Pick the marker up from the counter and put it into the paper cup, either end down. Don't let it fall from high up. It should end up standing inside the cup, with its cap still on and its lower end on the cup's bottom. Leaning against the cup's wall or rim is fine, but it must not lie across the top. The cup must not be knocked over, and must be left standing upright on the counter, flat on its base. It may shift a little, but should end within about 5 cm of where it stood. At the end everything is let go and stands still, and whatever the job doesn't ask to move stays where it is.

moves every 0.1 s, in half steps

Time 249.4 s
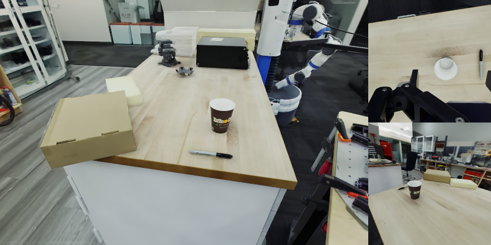C534 R554510389514598513468517407088e655439334

R481518492497500496460
R463536485495498493460
R444556477494498490460
R427566475492498489471
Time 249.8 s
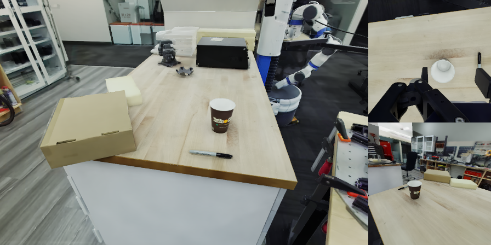C534 R551516387517598512470516406060e651438336

R419570473492500489481
R435548482493502492491
R434546483493502492500
R432546483493502492500
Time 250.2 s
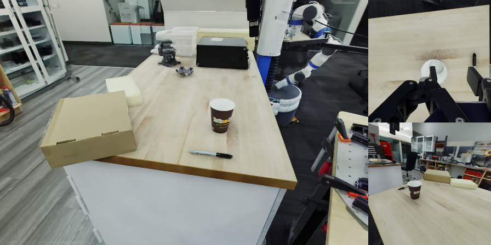C534 R544526384523597508472515405045e640438341

R427554480493502492500
R439542484494502495500
R437548483495502493500
R436554484495502493500
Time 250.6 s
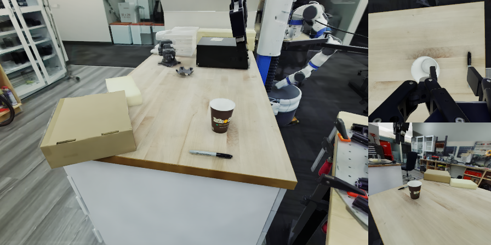C534 R537534381527596505474512404045e631439346

R429562481495502493500
R441546487497502494500
R441552487497502494500
R438554490497502492500
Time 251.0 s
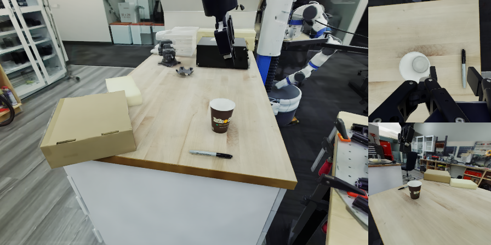C534 R530543378530595502474510404045e621442351

R432564487497502492500
R444548491499500493500
R441556492499500493500
R441558492497500492500
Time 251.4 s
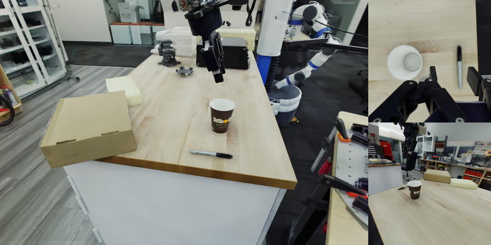C534 R524552376534594499476508403045e611446355

R436568489498500490500
R447552493499502493500
R446558492498502490500
R446560492497500489500
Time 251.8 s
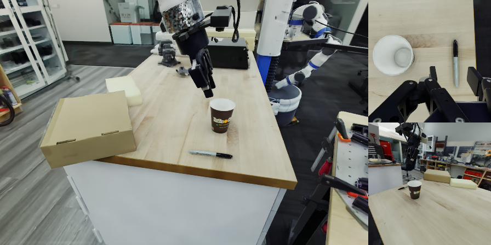C534 R518562374538593497476507403045e602452359

R442568490497500489500
R456550493498500490500
R457556491498500487500
R459558492497500485500
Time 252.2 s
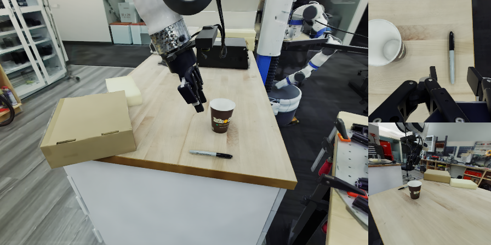C534 R512572372541591495478504403045e593460362

R454568489497500485500
R463552494498502487500
R464560495498502486500
R468558497497500485500
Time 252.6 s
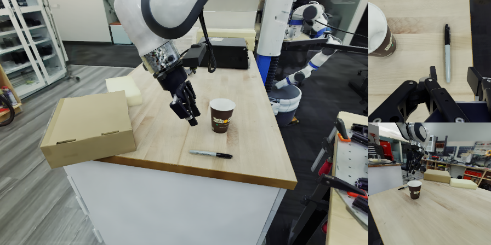C534 R508582370546588492479502402045e584470364

R470556498497500485500
R471554499498500487500
R477540501499500488500
R482530504500498491500
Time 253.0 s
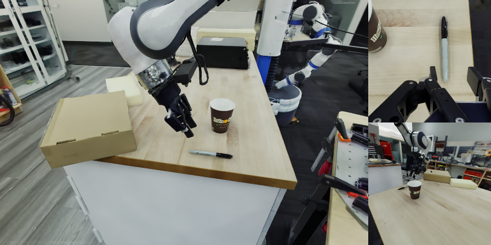C534 R506591368551586489479500402045e578479365

R486522506500498491500
R488516505500498491500
R490514506500498491500
R492514507500498491500
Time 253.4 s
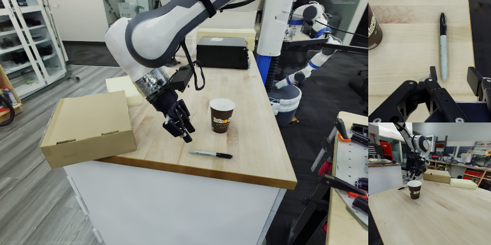C534 R505595368553584488478499402045e576484366

R492514507501496494500
R494514508501496494500
R495510506501496494500
R495504509501496494500
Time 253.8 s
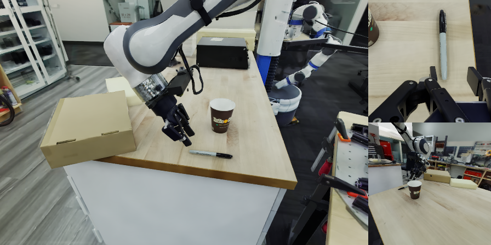C534 R504598367555583487478499402045e574487366

R495498509
R494494511
R496492512
R497492510
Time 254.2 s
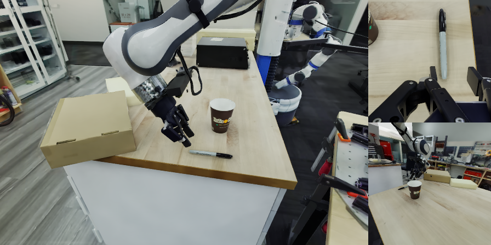C534 R504598367555582487478499402045e573489366

R497492510
R498494508
R497496505
hold
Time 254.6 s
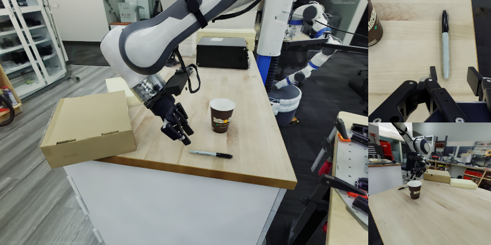C534 R504597368556582488480500402045e573490365

hold
hold
hold
hold
hold
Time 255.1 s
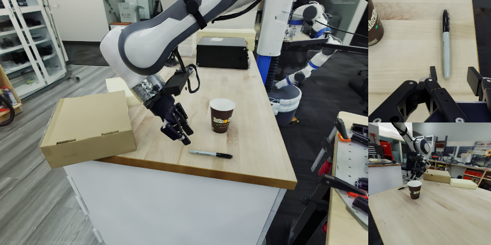C534 R504597368557582489480500402045e573490365

R514518496500500500489
R527534492500500500489
R540552489499500502491
R542558488
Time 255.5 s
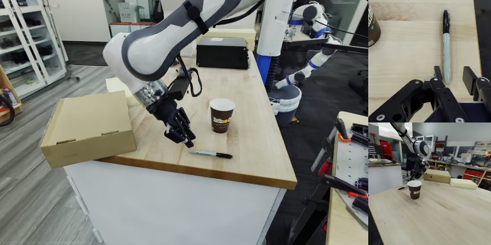C534 R506602367558581489481500402034e573490365

R538548493
R534536495
R529526497
R522516498
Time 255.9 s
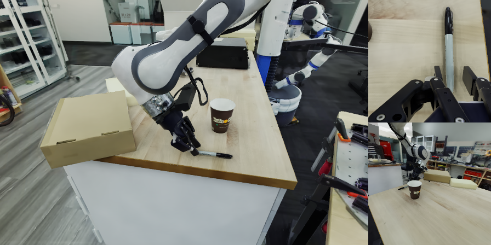C534 R510608367558581488481500402034e573490366

R517514498
R513514498
R510514498
R509516500
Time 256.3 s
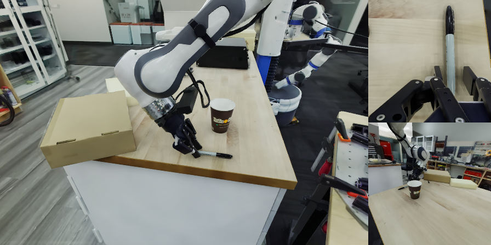C534 R511610366558581488481500402034e573490366

R507518499
R507512499
R507504499
R507506499503502504466
R507506499503502504466
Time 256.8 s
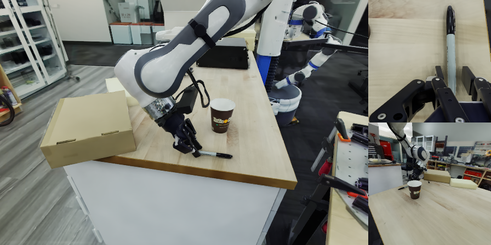C534 R511610367558581489481500402026e573490366

R508506497500502504469
R508506493500502504479
R506506492500502504490
R507506490500502504491
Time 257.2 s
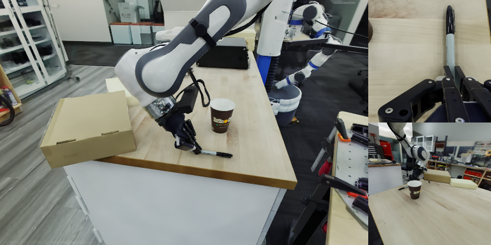C534 R511610367557581489481500402010e573490366

R507506490499502502491
R506506492499502502491
R506506492
R506506492
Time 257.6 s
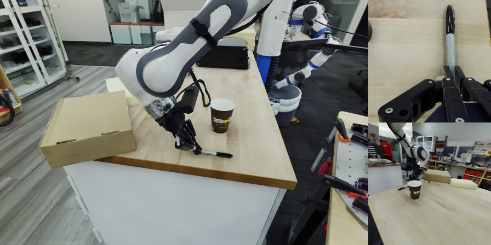C534 R511610367557582490482500402009e573489366

R506506492
R506506492
R506506492
R506506492
R506506492
R506506492
R506506492
R506506492
R506506492
R506506492
R507482495502504505491
R506458497503506511491
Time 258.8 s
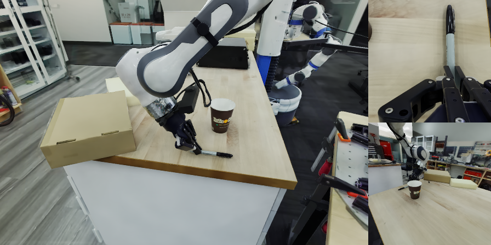C534 R511609367556582490482500402009e574487366

R508418502508508524491
R513380509511512535491
R523348517514514541491
R537332524515516544491
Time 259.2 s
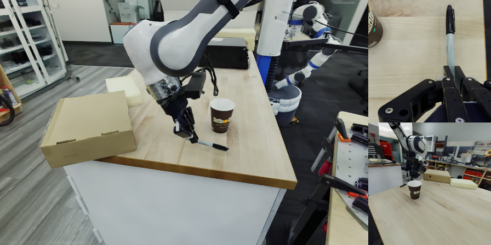C534 R508597370540591493479502402009e583472365

R548332530517516545491
R555338533517516545491
R559350538517516545491
R560358541516516547491
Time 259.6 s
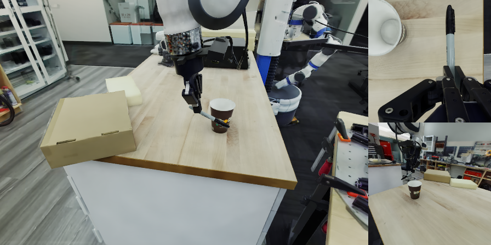C534 R510574377517599499472504404009e603452359

R557370546516516547491
R557378550516516547491
R554392556516514547491
R554404560516512547491
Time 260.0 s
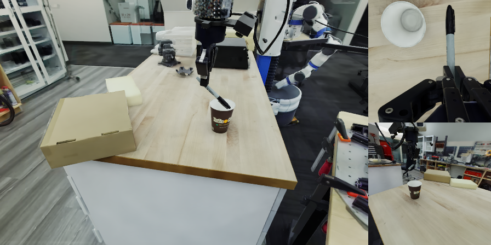C534 R515557386492599508463505407009e623441351

R552424564516510547491
R551442565516510547491
R540462544512506533491
R538482540511506531491
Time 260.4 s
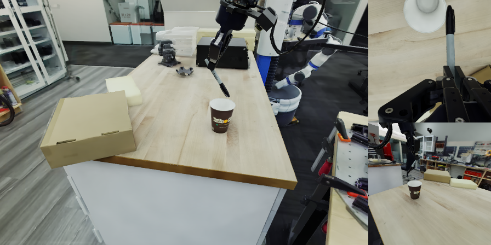C534 R520550395472594517457503410009e636438345

R529492535509506530491
R523498537510506528491
R523504534510504523491
R518504530509504518491
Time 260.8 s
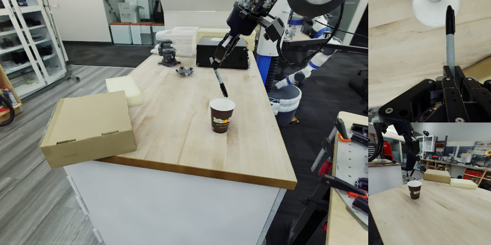C534 R523552400460589522454501411009e638438344

R515504524506502514491
R509502521505502512491
R504500518503500511491
R501504516504500509491
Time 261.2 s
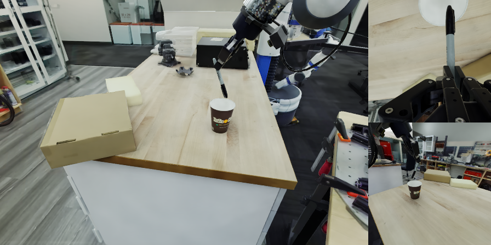C534 R525553403454585525453501412009e638438345

R499506515503500508491
R498510512503500508491
R494508511
R492506507
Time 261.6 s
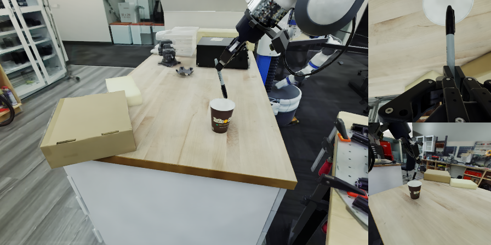C534 R527554404451583527452500412009e638438345

R491502504
R489500503
R489498503
R489498503
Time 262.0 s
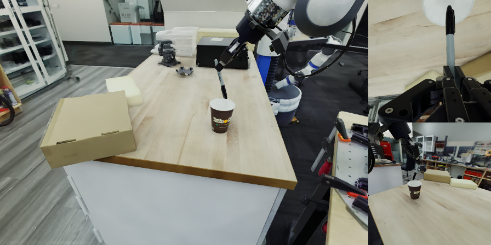C534 R527554404451583527452500412009e638438346

R489498503
R491498504
R491498504
R491498504
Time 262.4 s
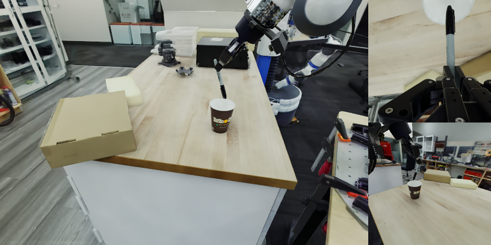C534 R526554405451583526452500412009e637438346

R495500502
hold
hold
hold
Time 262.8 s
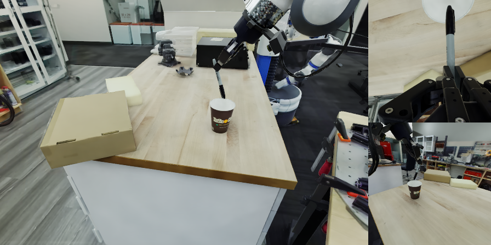C534 R525554405451583526452500412009e636438347

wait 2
R503520499
R504542497
R504570497
R506592497
R509586496
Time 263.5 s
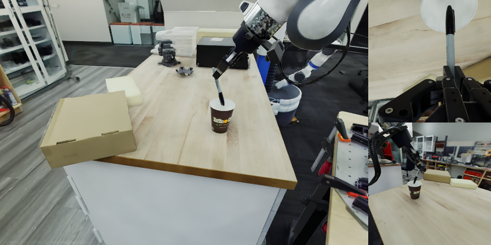C534 R525563404451583526453499412009e630439350

R508584497
R507572499
R507562499
R505552498
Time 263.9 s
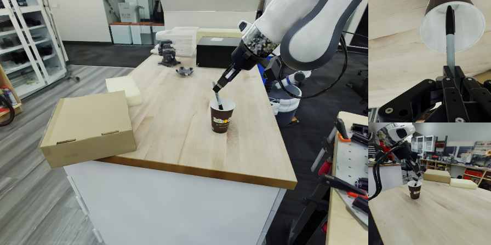C534 R526574404451583526452500412009e621442356

R504538497
R503530499
R501522498
R498520499
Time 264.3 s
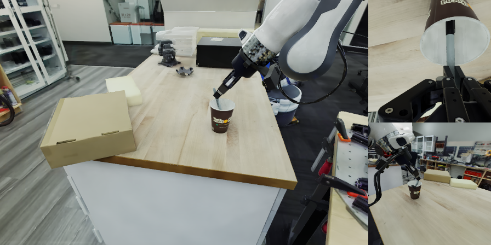C534 R527579404452583526452500412009e616444359

R498518499
R498516499
R498516499
R498516499
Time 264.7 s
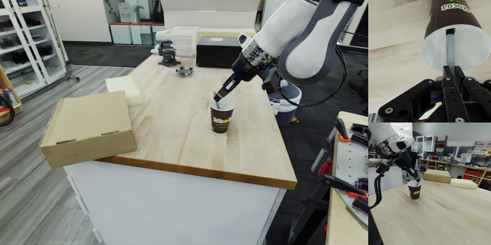C534 R527581404452583526452500412009e614446360

R496512498
R496506500
R496502500
R496498500
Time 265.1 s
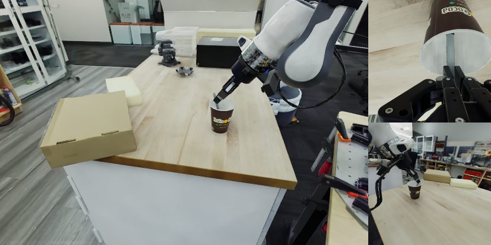C534 R527583404452583526452500412009e613446361

R496496498
R498496499
hold
hold
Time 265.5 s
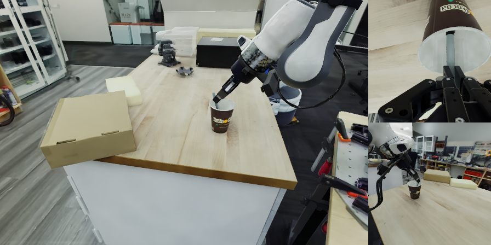C534 R527582404451583526453500412009e613447361

hold
hold
hold
hold
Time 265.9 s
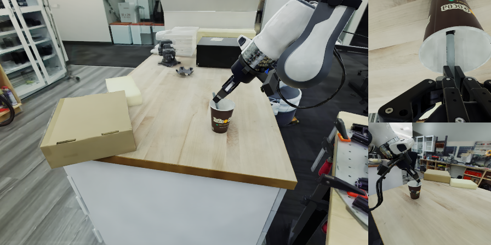C534 R527582404451583526452500412009e613447361

hold
R501500498500500500517
R501500498500500500517
R503500499500500500516
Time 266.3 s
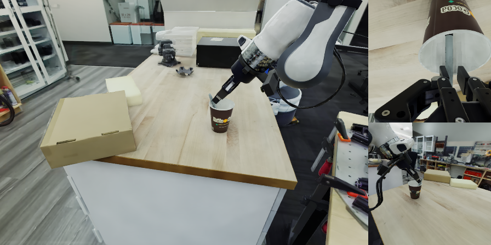C534 R527582404451583526452500412023e613447361

R503500499500500500507
R510484494
R516466490
R532424483
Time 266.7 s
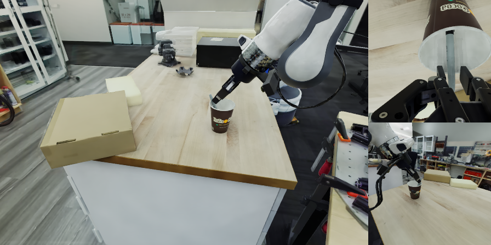C534 R527581404450583527453500412026e615446360

R547382475
R554370470
R559368470
R556396475497504496519
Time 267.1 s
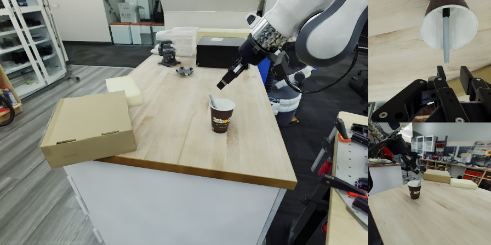C534 R530566402449582527454501411028e629440351

R549422476497504496519
R536454478495504497516
R525476482495504497506
R517490484495504497500
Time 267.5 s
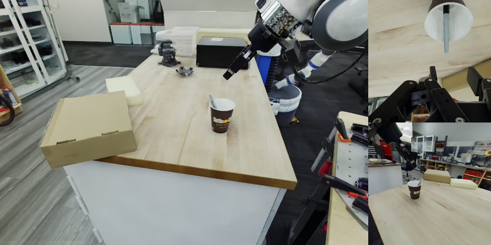C534 R534558401450582528454501411045e640438345

R514496487495504497500
R511498488
R508496489
R507494490
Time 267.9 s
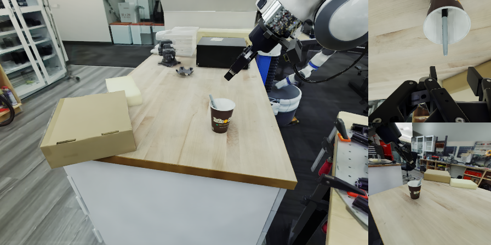C534 R535559400451583527453500412045e641438344

R505494494
R505496496
hold
hold
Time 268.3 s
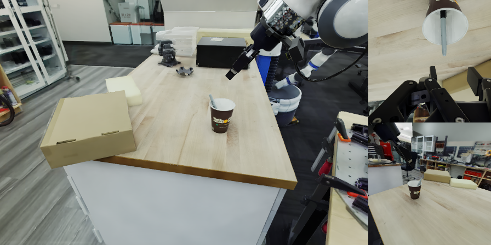C534 R536558399451583527452500412045e643437343

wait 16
R496498503
R496498503
R496498503
R496498503
hold
hold
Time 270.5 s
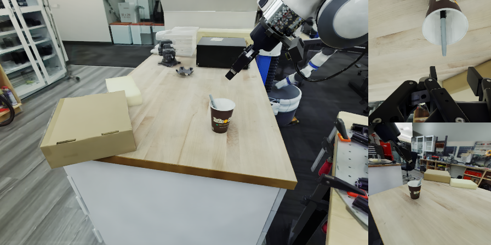C534 R535558399451583526452500412045e643437343

hold
hold
